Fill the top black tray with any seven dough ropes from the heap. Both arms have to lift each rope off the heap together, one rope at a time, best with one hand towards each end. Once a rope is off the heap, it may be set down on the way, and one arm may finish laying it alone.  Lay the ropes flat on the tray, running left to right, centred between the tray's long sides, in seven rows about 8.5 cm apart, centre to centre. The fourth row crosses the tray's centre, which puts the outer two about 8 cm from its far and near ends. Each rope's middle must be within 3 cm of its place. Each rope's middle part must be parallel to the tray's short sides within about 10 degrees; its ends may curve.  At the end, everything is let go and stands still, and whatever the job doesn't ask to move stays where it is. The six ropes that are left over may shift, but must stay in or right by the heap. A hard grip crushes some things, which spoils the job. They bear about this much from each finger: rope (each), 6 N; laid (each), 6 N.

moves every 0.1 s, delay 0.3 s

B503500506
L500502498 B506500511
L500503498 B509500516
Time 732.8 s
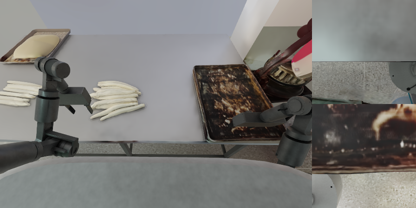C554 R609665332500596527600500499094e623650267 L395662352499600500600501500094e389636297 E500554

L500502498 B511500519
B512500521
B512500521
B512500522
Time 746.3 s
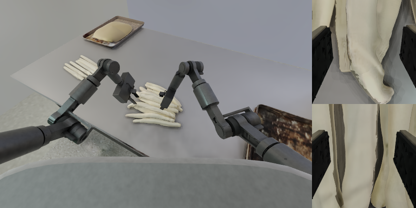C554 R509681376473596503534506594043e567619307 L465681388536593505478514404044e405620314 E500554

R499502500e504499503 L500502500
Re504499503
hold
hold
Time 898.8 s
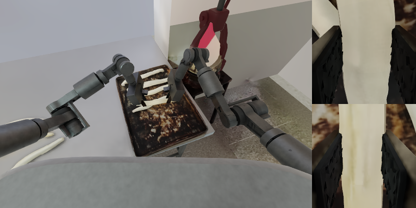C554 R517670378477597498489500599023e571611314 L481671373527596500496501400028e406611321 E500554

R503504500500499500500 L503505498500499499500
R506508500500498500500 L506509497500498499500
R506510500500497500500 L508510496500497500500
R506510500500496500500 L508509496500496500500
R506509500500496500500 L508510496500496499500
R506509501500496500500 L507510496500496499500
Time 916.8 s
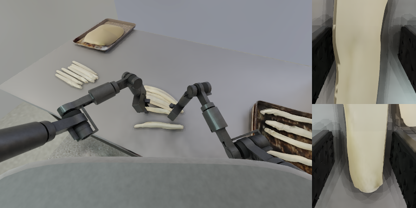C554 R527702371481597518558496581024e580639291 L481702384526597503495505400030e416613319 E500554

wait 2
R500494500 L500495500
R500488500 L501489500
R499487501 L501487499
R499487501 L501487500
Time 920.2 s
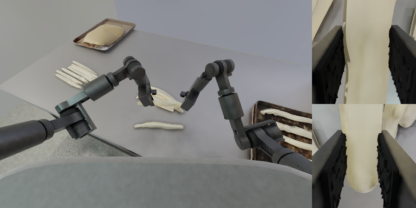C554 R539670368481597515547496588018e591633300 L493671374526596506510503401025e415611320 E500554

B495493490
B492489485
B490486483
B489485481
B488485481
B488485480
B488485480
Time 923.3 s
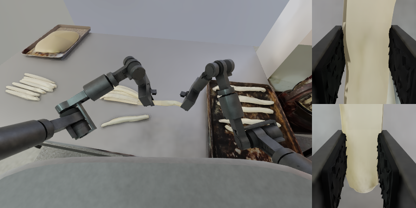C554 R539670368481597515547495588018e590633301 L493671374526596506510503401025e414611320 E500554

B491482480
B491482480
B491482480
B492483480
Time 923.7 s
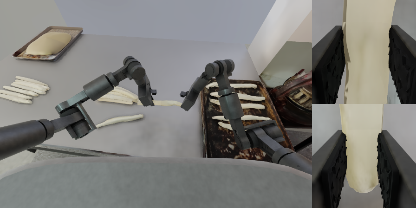C554 R539670368481597515547495588018e590633301 L493671374526596506510503401025e414611320 E500554

B492483480
B493483480
B493482480
B494482481
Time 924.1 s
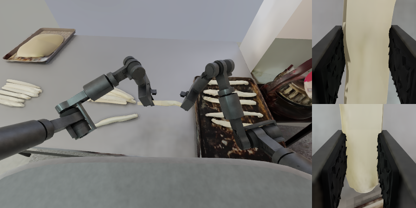C554 R539670368481597515547495588018e590633301 L493671374526596506510503401025e414611320 E500554

B494482481
B494482480
B493482480
B493482480
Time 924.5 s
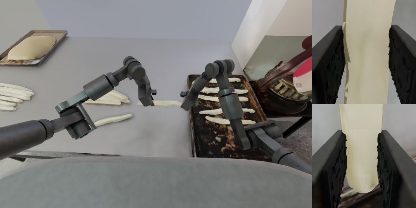C554 R539670368481597515547495588018e590633301 L493671374526596506510503401025e414611320 E500554

B493482480
B494482480
B494482480
B494481480
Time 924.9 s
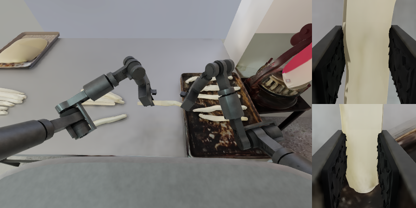C554 R539670368481597515547495588018e590633301 L493671374526596506510503401025e414611320 E500554

B494481480
B495481480
B495481481
B495481480
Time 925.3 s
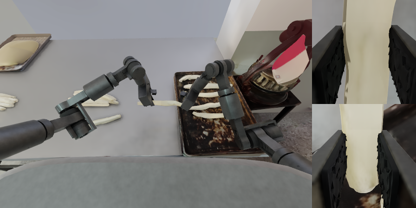C554 R539670368481597515547495588018e590633301 L493671374526596506510503401025e414611320 E500554

B495481480
B495481480
B496482480
B496482480
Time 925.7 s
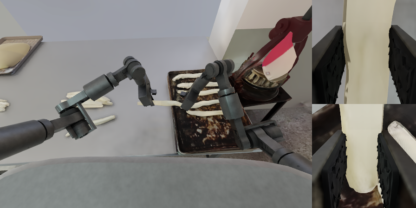C554 R539670368481597515547495588018e590633301 L493671374526596506510503401025e414611320 E500554

B496482480
B496481481
B496481481
B495481480
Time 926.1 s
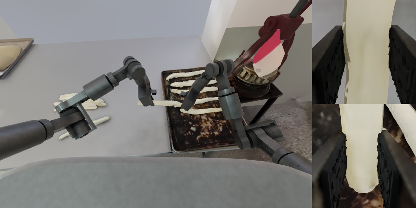C554 R539670368481597515547495588018e590633301 L493671374526596506510503401025e415611320 E500554

B496481480
B496481480
B497481480
B498481480
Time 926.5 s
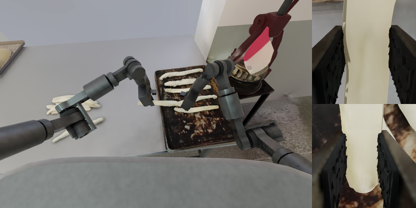C554 R539670368481597515547495588018e590633301 L493671374526596506510503401025e414611320 E500554

B498481480
B498481480
B498481480
B498481480
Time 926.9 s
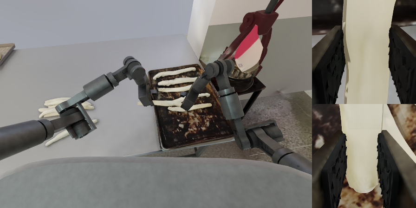C554 R539670368481597515547495588018e590633301 L493671374526596506510503401025e414611320 E500554

B498481481
B497481481
B497481480
B497481480
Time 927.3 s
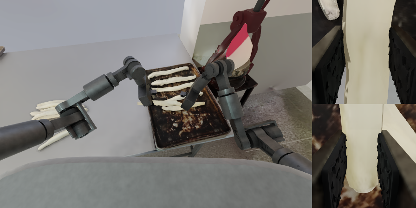C554 R539670368481597515547495588018e590633301 L493671374526596506510503401025e414611320 E500554

B498486485
B499490491
B500495495
hold
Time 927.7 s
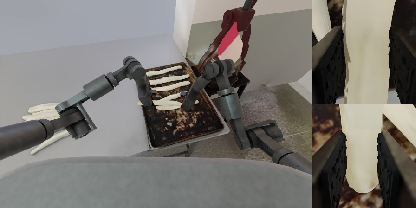C554 R539670368481597515547495588018e589633301 L493671374526596506510503401025e413611320 E500554

hold
hold
hold
R505501499500498500500 L505502498
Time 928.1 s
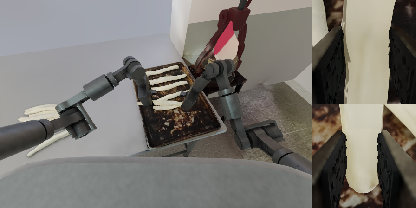C554 R539670368481597515547495588018e591633300 L493671374526596506510503401025e415611320 E500554

R510503497 L509504495500499500500
R512504497500497500500 L512504493500498500500
R512504497500497500500 L511504492500497500500
R511503497500497500500 L511504492500497499500
R511504497500497499500 L511504492500498499500
R511503498500497499500 L511504492500498500500
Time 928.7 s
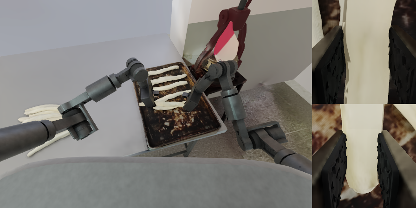C554 R543671367480597515543495590018e593634300 L497672372526596507513504401025e417612319 E500554

R511503498500497500500 L511504492500497500500
R511503498500497500500 L511504492500497499500
R511504498500497500500 L511504492500497499500
R511504498500497500500 L511504493500497500500
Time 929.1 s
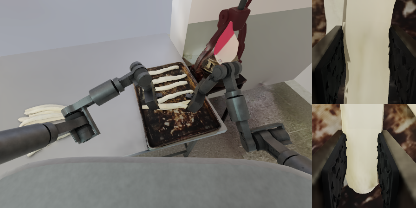C554 R548672366480597514539495592018e597635299 L501673369526596508517504401025e420614317 E500554

R511503497500497499500 L511504493500497500500e511508492
R511503498500497499500 L511504492500497500500e511509491
R510503498500497500500 L512504491500497499500
R510504498500496500500 L511505492500497499500
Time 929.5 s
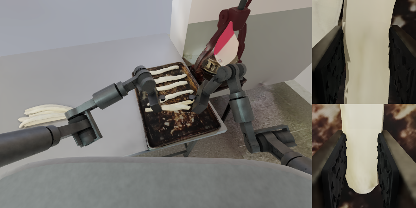C554 R553673365480597513535495593018e601636298 L506675366527596510521504402025e423617315 E500554

R510504498500496500500 L510505493500497500500
R510505498500497499500 L510505493500497500500
R510506498500497499500 L511506493500497499500
R509507499500497500500 L510508493500497499500
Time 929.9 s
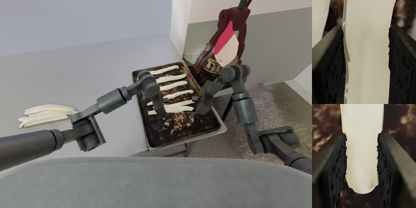C554 R557675364480597512530495595018e605636297 L510677363527596511526504404025e427619312 E500554

R508508499500497500500 L509509493500497500500
R507510499 L507510494500497500500
R506510499500498500500 L507511495
R505511499500497500500 L506512495500498500500
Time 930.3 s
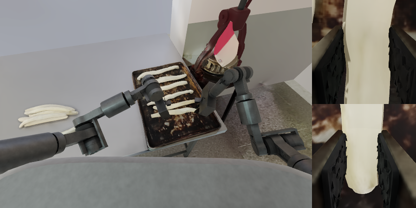C554 R561677364480597511526494597018e608637295 L515680360527596512531504405025e429621309 E500554

R505512500500497500500 L504512496500497500500
R504513500 L502513497
R503513499 L501513498
R502511499 L500511499e503507492
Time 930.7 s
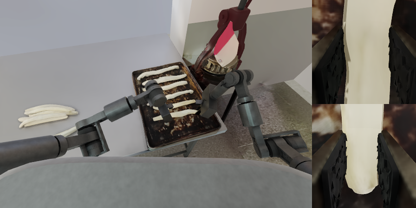C554 R563682364479597511522494597018e610638294 L517685358526596513535504406025e431624307 E500554

R501509500 L500509499e503507492
R501507500 L500507499
R501505500 L500505500
R500503500500500499510 L500503500500500500509
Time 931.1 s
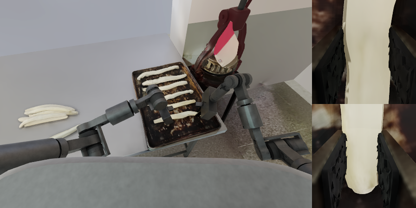C554 R563686364479597511522494597018e611640292 L517689358527595514535504406025e432626304 E500554

R500501500500500499510 L500501500500500500509
hold
hold
hold
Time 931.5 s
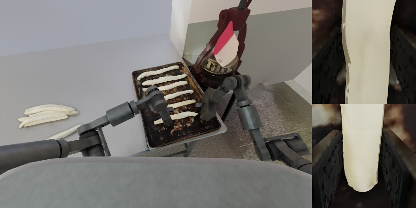C554 R564688364480597510521494597028e611640291 L517690358527595514535504406034e432626304 E500554

hold
R501496500 L498495499
R502493499 L496489498
R502491499500500500521 L496487498500500500517
R502491499500500500521 L496488499500500500517
R501491500500500500505 L495488500
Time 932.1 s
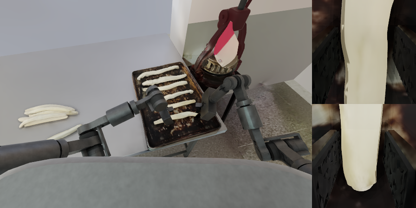C554 R564687364480597511522494597028e611640292 L517688357527595514535504406034e432626304 E500554

R501491499 L494488500
R499490499 L494488501500501500500
R498491499 L493489502500503500500
R497491499500499501500 L492489503500505500500
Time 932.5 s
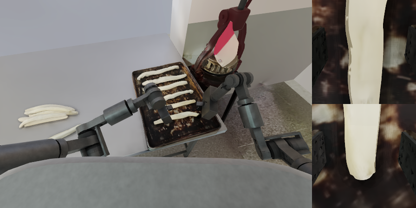C554 R564683363480597510522494597049e611639293 L515683357527595514535504406051e430626305 E500554

R496492499 L492490503499505501500
R494493500499498501500 L491491504499505501500
R493493499499497501500 L491491505500506501500
R492494499499497501500 L489494505500506501500
